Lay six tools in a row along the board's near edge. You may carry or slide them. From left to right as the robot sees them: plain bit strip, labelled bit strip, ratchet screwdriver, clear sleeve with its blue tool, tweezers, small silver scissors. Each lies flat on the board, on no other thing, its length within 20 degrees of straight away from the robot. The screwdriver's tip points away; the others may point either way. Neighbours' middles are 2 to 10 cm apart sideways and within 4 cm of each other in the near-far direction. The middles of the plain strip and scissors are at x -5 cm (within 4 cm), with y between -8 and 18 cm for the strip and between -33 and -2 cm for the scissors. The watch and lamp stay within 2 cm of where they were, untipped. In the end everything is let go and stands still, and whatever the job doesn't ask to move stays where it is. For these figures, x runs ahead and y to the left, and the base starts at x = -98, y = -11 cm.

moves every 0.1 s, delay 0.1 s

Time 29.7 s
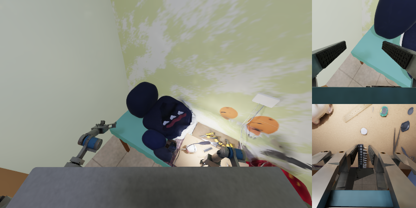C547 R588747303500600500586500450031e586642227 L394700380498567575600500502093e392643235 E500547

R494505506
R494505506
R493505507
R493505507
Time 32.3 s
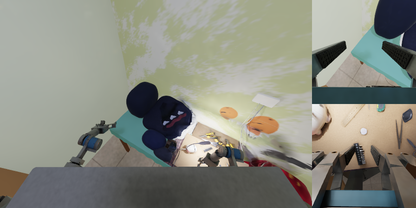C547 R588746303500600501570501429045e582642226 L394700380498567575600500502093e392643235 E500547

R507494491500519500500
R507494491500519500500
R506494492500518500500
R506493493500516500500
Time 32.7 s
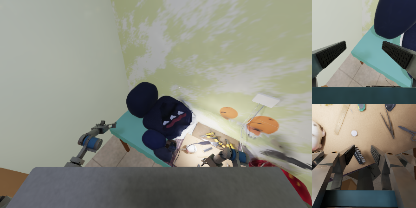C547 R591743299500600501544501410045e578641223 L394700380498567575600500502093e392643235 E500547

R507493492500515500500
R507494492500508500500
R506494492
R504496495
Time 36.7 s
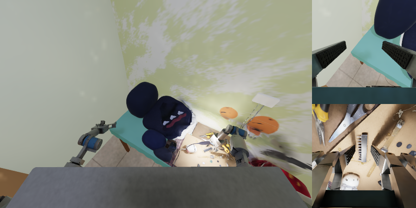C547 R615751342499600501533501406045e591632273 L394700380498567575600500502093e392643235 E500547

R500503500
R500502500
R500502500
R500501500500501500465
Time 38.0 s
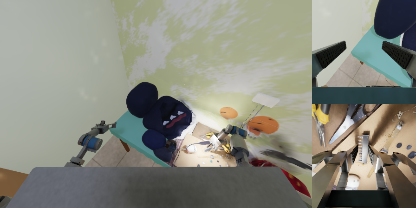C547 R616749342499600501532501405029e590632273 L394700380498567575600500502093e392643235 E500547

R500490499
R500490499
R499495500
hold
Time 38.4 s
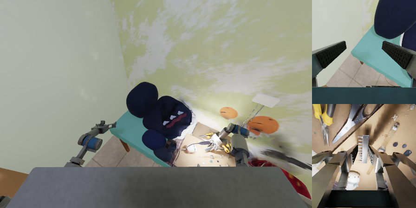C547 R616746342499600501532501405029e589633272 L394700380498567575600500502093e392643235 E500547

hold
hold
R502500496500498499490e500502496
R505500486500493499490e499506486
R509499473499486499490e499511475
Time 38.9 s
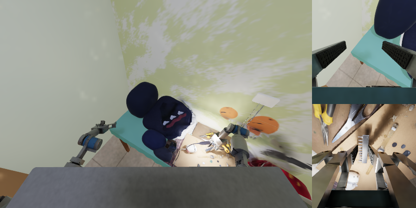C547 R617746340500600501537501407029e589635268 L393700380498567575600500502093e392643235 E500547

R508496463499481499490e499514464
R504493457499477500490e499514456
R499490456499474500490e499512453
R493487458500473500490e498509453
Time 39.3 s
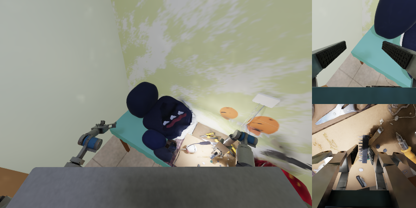C547 R618742321501600501571500430029e588640250 L394700380498567575600500502093e392643235 E500547

R488486462500475501490e498506457
R488488470500481501490e499503467
R492493482500489501490e500501481
R497498492499496501490e501500493
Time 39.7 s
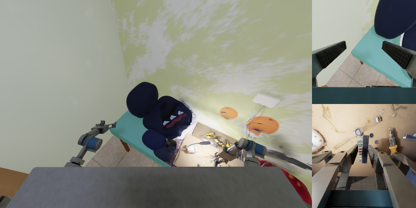C547 R614738310500600501586501449029e588642238 L394700380498567575600500502093e392643235 E500547

hold
hold
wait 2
R494502501e498500498
R478505504e496500497
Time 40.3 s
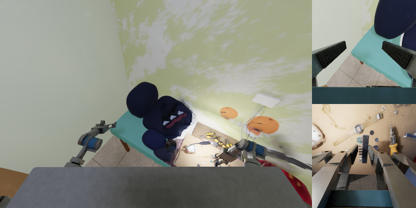C547 R612738310500600500586500449029e587642236 L394700380498567575600500502093e392643235 E500547

R459509506e495501495
R444513504e493501493
R436515500e492501492
R435514495e493501492
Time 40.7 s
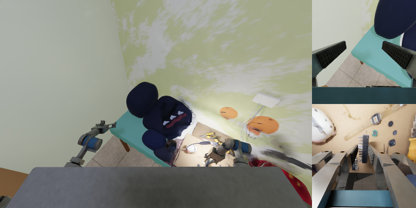C547 R587744311499600500586501449029e585642234 L394700380498567575600500502093e392643235 E500547

R441513491e494501492
R454511490e496501494
R472506493e498500496
R490502497e499500498
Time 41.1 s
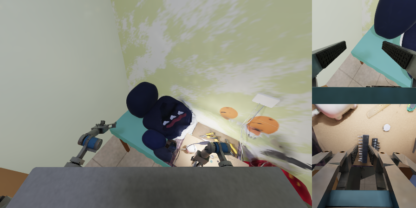C547 R570748308499600500587501450029e583642233 L394700380498567575600500502093e392643235 E500547

hold
hold
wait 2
R500504501
R501507501
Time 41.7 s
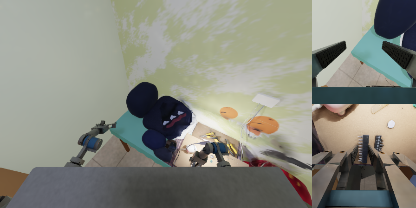C547 R570749308499600500587501450029e583642233 L394700380498567575600500502093e392643235 E500547

R501507501
R500507500
R500506500
R500504500
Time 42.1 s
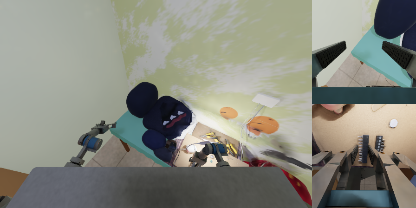C547 R570751308499600500587501450029e583643233 L394700380498567575600500502093e392643235 E500547

R500502500
R500502500
R500501500500500500516
R500500500500500500516
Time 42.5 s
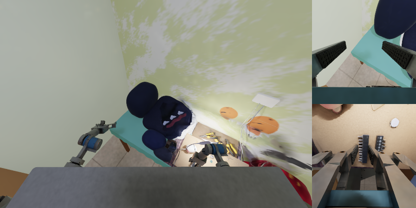C547 R570752308499600500587501450030e583643233 L394700380498567575600500502093e392643235 E500547

R500500500500500500513
hold
hold
hold
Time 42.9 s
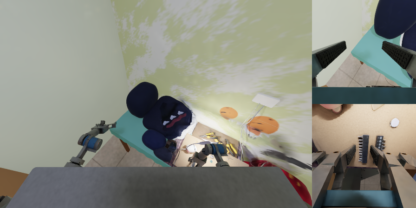C547 R570752308499600500587501450042e583643233 L394700380498567575600500502093e392643235 E500547

hold
R500498500
R500495500
R500491500500491500517
R500489500500483500517
R501488500500482500511
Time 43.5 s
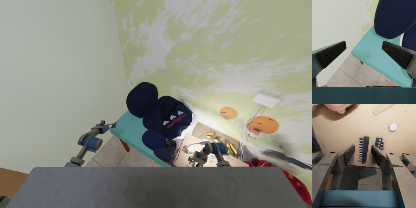C547 R570749308499600500592501461056e585643233 L394700380498567575600500502093e392643235 E500547

R501488500501482500500
R501493500501490500500
hold
hold
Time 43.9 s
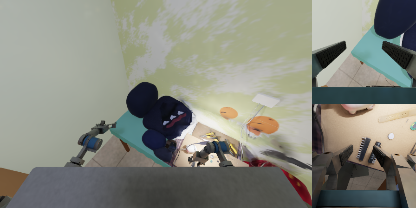C547 R570745309499600501597501477058e588643232 L394700380498567575600500502093e392643235 E500547

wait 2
R506501496499500500500e502500498
R525504485498500501500e510499490
R548505473497500502500e520498479
R570503464497500503500e528495472
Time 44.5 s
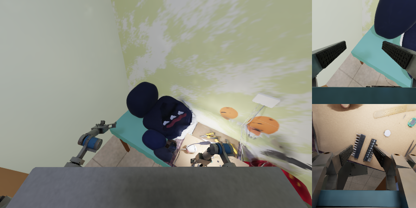C547 R585747300497600498598503479058e595641226 L393700380498567575600500502093e392643235 E500547

R586497461e534492468
R595490461500499500500e536488466
R594482464501497499500e535485469
R586477471502496497500e532484472
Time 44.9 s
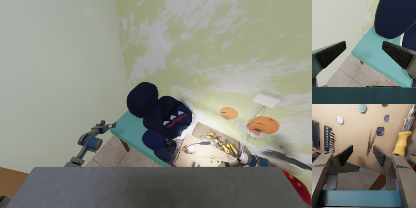C547 R620742287496600498598503482058e606638215 L394700380498567575600500502093e392643235 E500547

R569477479502497496500e525486479
R541485488502498498500e515491487
R515494495e506496494
R503499499
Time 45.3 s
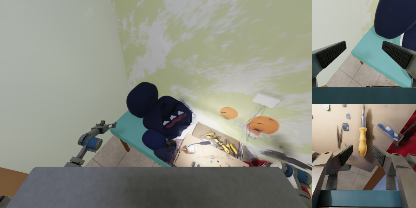C547 R640736281500600501599500486058e614634208 L394700380498567575600500502093e392643235 E500547

hold
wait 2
R499503499
R499507499
R499510499
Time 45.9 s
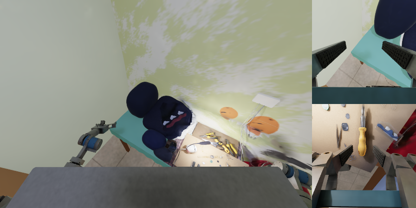C547 R639738281500600501599501486058e614634208 L394700380498567575600500502093e392643235 E500547

R499512499
R499513499
R499513499
R500512500
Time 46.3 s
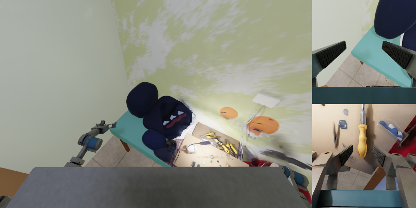C547 R639743280500600501599501486058e613634209 L394700380498567575600500502093e392643235 E500547

R500512501
R500513500
R500512500
R500507500
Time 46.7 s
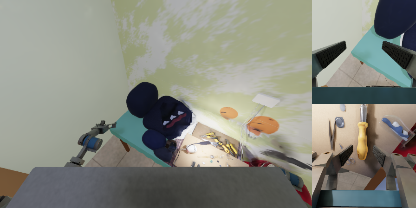C547 R639748280500600501599501486058e612635210 L394700380498567575600500502093e392643235 E500547

R500505501
R500507500
R500506500
R500504500
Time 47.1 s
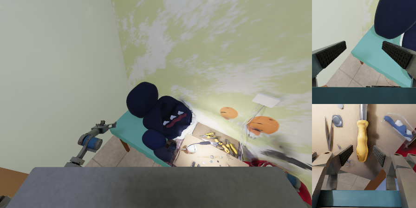C547 R639750280500600501599501485058e612635211 L394700380498567575600500502093e392643235 E500547

R500502500
R500502500
R500501501500500500460
R500500500500500500460
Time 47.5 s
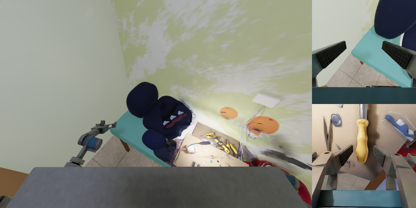C547 R639751280500600501599501485040e611636211 L394700380498567575600500502093e392643235 E500547

R500500500500500500471
R500500500500500500484
R500500500500500500484
R500500500500500500484
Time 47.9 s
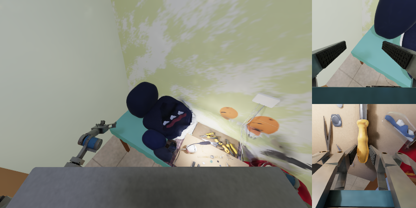C547 R639751281499600501599501486034e611635211 L394700380498567575600500502093e392643235 E500547

R500498500
R501495500
R500492500
R499490500
R500490499500509500490
R500490499500517500490
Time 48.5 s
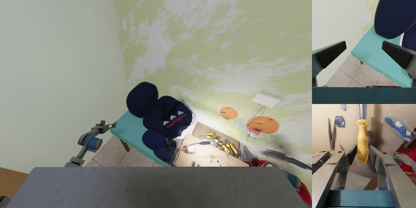C547 R639747281499600501598501480034e611635210 L394700380498567575600500502093e392643235 E500547

R500490500500518500490
R499490500500518500490
R499495499500510500490
hold
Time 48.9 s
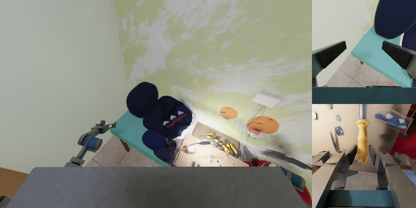C547 R638743280500600501591501458034e608636210 L394700380498567575600500502093e392643235 E500547

hold
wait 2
R494501501e498501501
R476504504499501500490e493502501
R454506507498503500490e488504502
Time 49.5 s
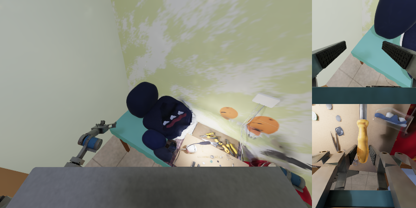C547 R632744281500600500590500455034e605637210 L394700380498567575600500502093e392643235 E500547

R437506509498503500490e483505501
R429503511499502500490e480505501
R425500511500502500490e480504501
R432498510501502500490e482503500
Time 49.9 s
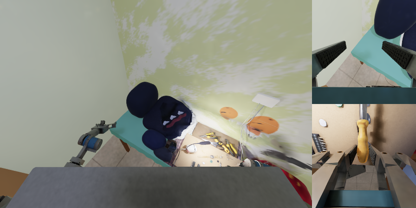C547 R602745285500600499587499451034e598638211 L394700380498567575600500502093e392643235 E500547

R446496508502502501490e486502500
R467496505e491501499
R487499502e497500500
R498500500
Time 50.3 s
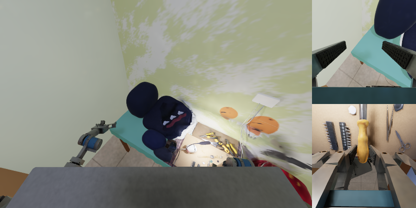C547 R589744287499600500587501450034e594639211 L394700380498567575600500502093e392643235 E500547

hold
hold
hold
R500503500
R500505500
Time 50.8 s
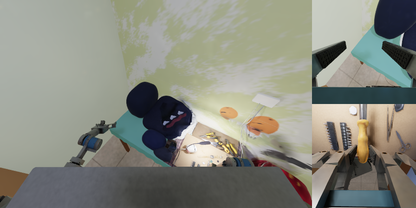C547 R589745287499600500587501450034e594639211 L394700380498567575600500502093e392643235 E500547

R500509500
R500512501
R500510501
R500508500
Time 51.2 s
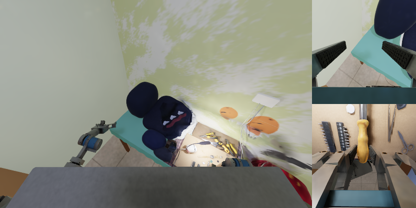C547 R590749287499600500586501449034e594639212 L394700380498567575600500502093e392643235 E500547

R500506500
R500504500
R500502500
R499501500
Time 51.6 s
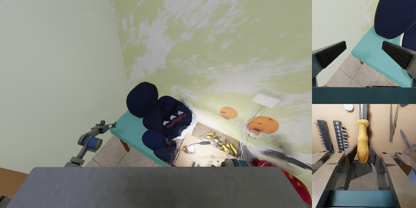C547 R590751287499600500586501449034e594639212 L394700380498567575600500502093e392643235 E500547

R500501500500500500516
R500501500500500500516
R500500500500500500513
hold
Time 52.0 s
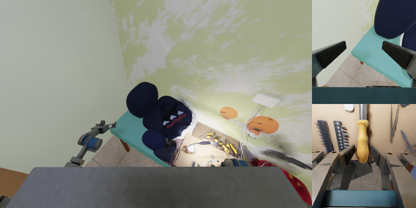C547 R590751287499600500586501449047e594639212 L394700380498567575600500502093e392643235 E500547

hold
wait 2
R500498500
R500495500
R500491500
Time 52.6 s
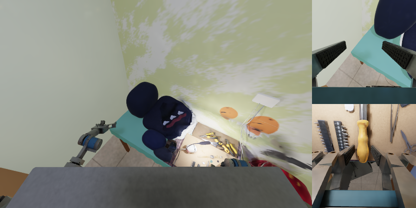C547 R590750288499600500586501449047e594639212 L394700380498567575600500502093e392643235 E500547

R500488500
R500488500
R500488500
R500487500500500500484
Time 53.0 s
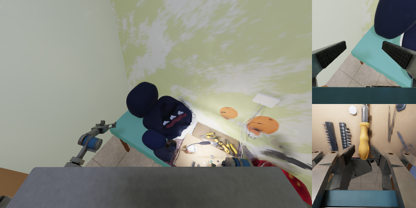C547 R589744288499600500587501450045e595639211 L394700380498567575600500502093e392643235 E500547

R500487500500500500484
R500488499500492500490
R500488499500483500500
R501487500500481499500
